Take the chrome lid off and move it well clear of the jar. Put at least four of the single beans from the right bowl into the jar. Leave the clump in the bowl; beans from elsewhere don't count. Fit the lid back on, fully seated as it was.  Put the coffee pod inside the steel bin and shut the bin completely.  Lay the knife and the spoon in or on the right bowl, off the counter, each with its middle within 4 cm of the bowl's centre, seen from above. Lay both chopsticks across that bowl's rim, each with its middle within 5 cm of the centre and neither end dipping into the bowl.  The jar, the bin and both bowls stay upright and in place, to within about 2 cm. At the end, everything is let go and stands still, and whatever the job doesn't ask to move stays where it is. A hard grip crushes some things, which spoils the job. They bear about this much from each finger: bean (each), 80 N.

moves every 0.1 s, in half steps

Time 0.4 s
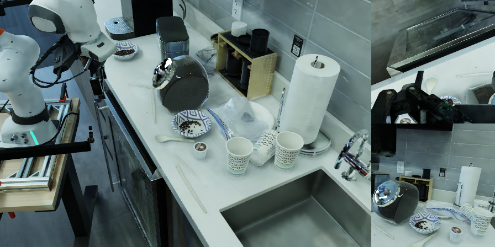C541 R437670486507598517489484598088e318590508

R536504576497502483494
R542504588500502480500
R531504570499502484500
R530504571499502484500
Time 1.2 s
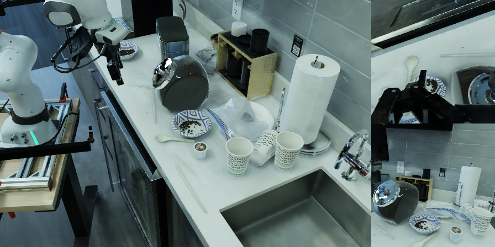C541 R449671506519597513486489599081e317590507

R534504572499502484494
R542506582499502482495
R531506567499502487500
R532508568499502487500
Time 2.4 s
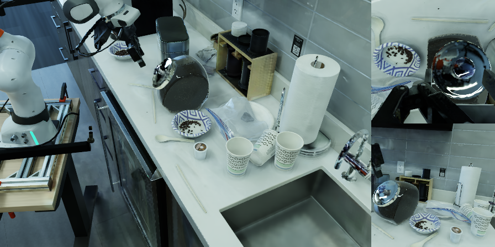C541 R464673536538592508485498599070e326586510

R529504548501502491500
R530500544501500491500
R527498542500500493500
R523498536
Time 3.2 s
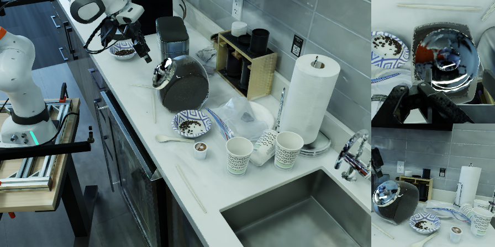C541 R469674545543590507485499599070e332583512

R519496521
R517496515
R514496508
R513496499
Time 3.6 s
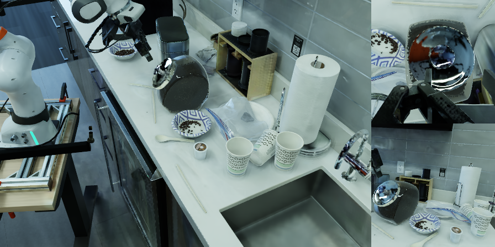C541 R470674547543590508485499599070e333583513

R511496498
R510496497
R507498498
R504498498
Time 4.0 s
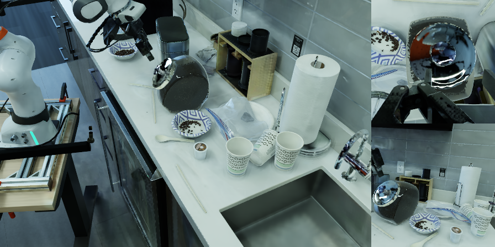C541 R471674547544589507485500599070e334583513

hold
hold
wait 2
R501526491500498500500
R505548484500496500500
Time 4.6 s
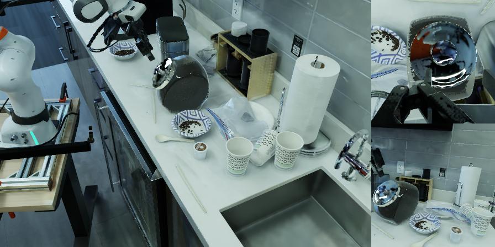C541 R472674547545589507485500599070e335582514

R506564478
R505564476
R506558482500494500500
R507546488500494500500
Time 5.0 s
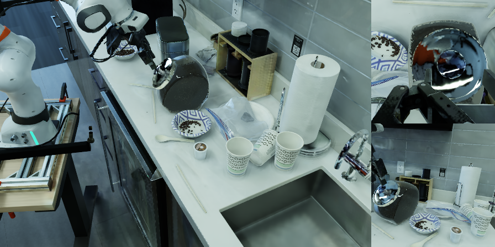C541 R474682545544589507486499599070e341581514

R507538490498494499500
R506532492498494499500
R506528492
R503526492
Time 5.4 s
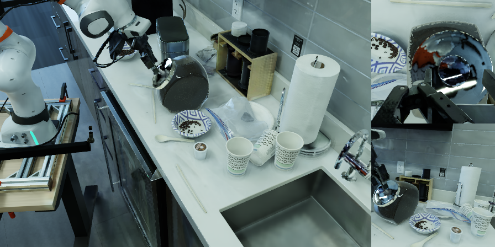C541 R475686545545589507485499599070e345580515

R501524491
R501522491
R500520493
R499516492
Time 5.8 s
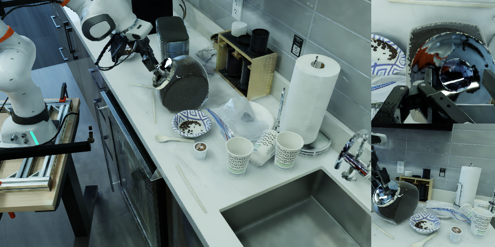C541 R476689545545589508485499599070e348579515

R498512493
R496508492
R495504494
R495502494497496500460
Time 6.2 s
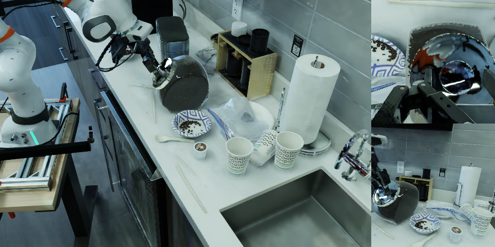C541 R477690545545589508485499599070e349579515

R495502494498496499460
R495502494498496499460
R495502494498498499460
R494502495500498500460
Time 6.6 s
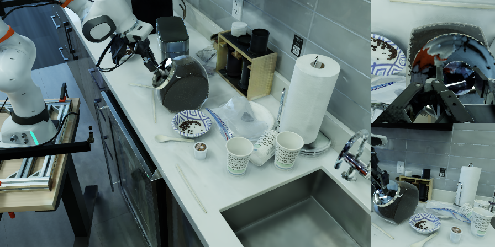C541 R477690545545589508483500599043e349579515

R495502496500500500460
R495502496500500500460
R495502496500500500460
R495502496
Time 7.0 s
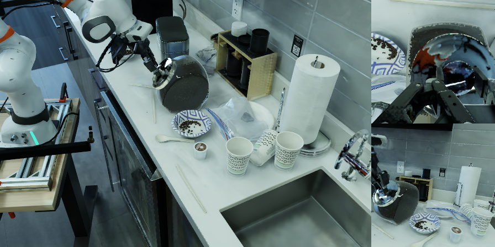C541 R477690545545589508483500598043e349579515

R495502496
R495502496
R495502496
R495502496
R495502496
R495502496
R497502498
R497502498
R497502498
R497502498
R497502498
R486490495
R475476494
R446470496501502506490
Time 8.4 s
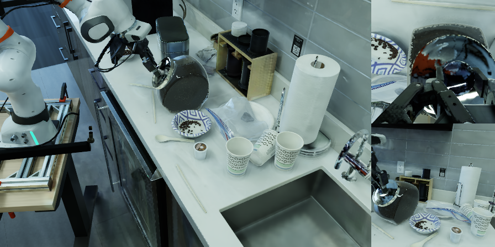C541 R475689544545589507483501598043e346580515

R421464500501506508490
R429468503501504508490
R427494516502508514490
R430518531504512518490
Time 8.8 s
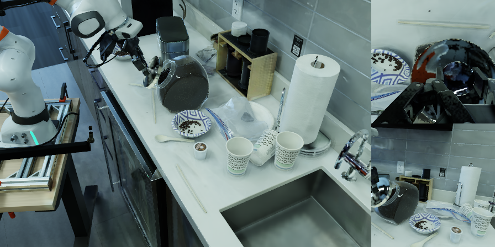C541 R464688543539592506485501599043e336582513

R434536546507518525490
R456526547506514519490
R459530549505516521490
R458534554507518525490
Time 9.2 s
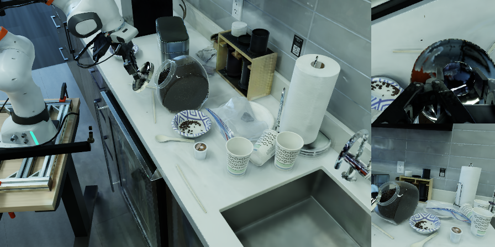C541 R456694545530595505490498599043e334582513

R457540555506520526490
R459544559505522534490
R464544560506526539490
R476536560507528545490
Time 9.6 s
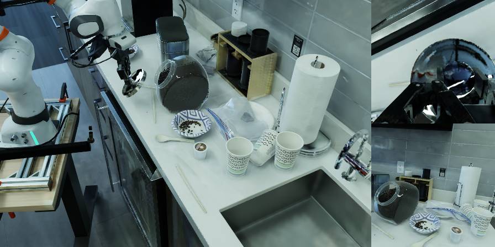C541 R445703548513599503501496600043e339581514

R489526559508530547490
R505520558508530547490
R514516552506530549490
R521516545508532550490
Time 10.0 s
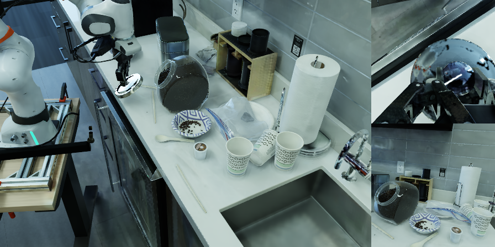C541 R441707552493600505513496599043e349579516

R527516542507532552490
R528516540507532552490
R529518538505532551490
R530532537503524537490
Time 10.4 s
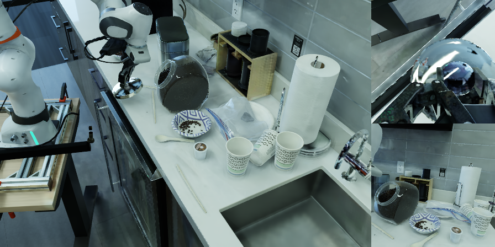C541 R440710554471595511527498596043e365579517

R530540534502516524490
R525544533499510514490
R522538531499508509490
R523530529500508503490
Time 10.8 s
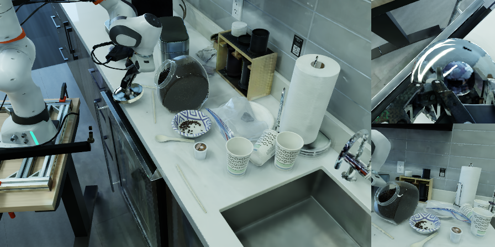C541 R441717555461591513531500595043e377581518

R526520529500506500490
R526516529498506499490
R526514526498506499490
R526516526
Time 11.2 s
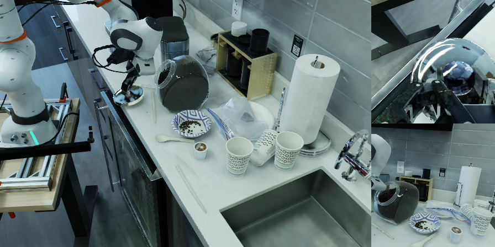C541 R441720555461591513532500595043e380582519

R524520528
R524522528
R523520526
R520516527
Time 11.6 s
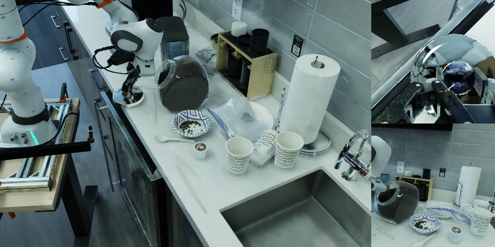C541 R441721555461591513532500595043e381582519

R520512527
R520510527
R520510524
R518510523
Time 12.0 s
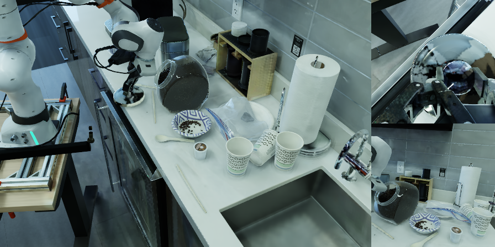C541 R442722556461591513533500594043e382582519

R515510521
R509508514
R505508506
R500508500
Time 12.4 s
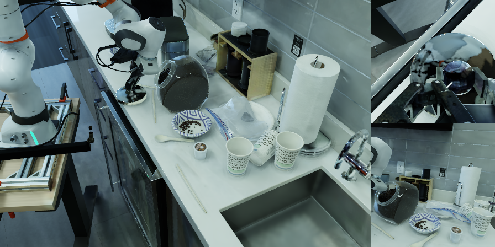C541 R444722559462592513534500594043e383583520

R497508498
R497508498
R497506498
R497506498500500500519
R497506498500500500519
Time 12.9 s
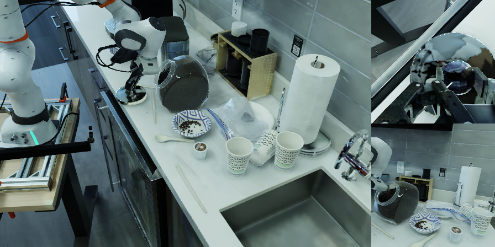C541 R444722559462592513534500594043e383583520

R497506498500500500519
R495504496502500501512
R495494496
R498488496
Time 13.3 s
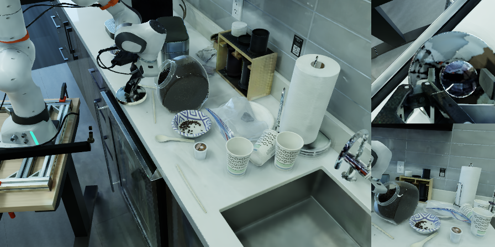C541 R444724559462591513534501594062e385584520

R498486496
R498486496
R498488496
R496488495
R495492494
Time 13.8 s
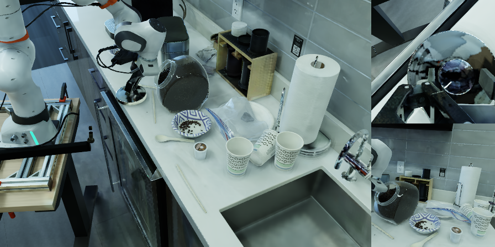C541 R445723559463592514534500594062e384583520

R492496494
R507458488
R520420483
R541402453499496494500
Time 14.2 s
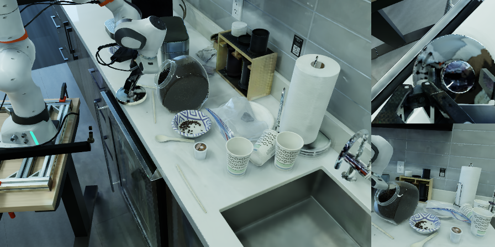C541 R445718558461591515534499594062e381582519

R559398429498490486500
R560424410496486482493
R553450400494484481493
R547472405493484483495
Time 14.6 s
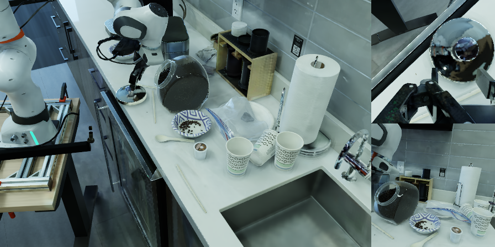C541 R453705546469594514529495595055e373580516

R544484406492482484500
R542488405493482483500
R544488406493482483500
R548486406493484480492
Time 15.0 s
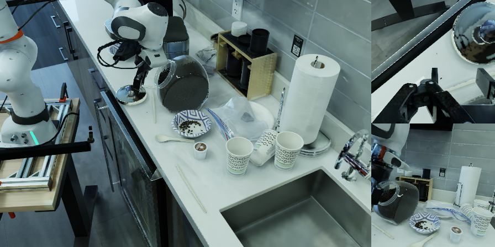C541 R458702533475596512522494597054e370580514

R553486407492484477492
R554488408492482477494
R559490412492482477495
R565494414492480477495
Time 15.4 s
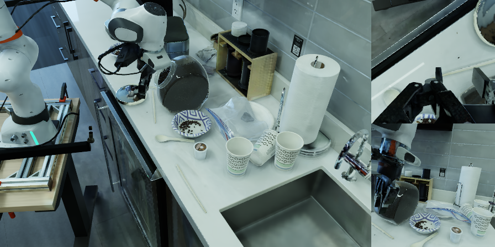C541 R465699521484598510514493599044e368579513

R570498417492482477500
R580502424492480477495
R592508431491480479495
R597512437490480480500
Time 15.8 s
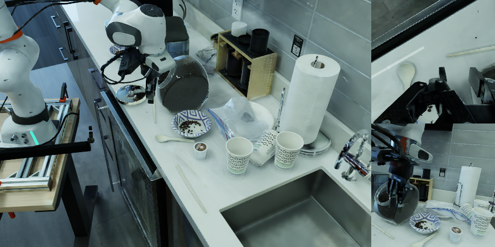C541 R473698511495600508506492600037e369579512

R609522448491480486491
R618530457489480492491
R620536464488480496494
R626542473488480499493
